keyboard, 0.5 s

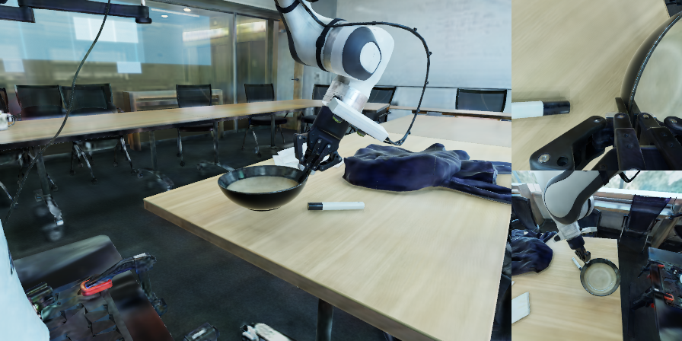R 108 224 678, -45 88 -12, -86 -47 -18, 7. Camera 321, 0 29 96, 100 0 0

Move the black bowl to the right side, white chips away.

> d25 f1 s17 q34 x7
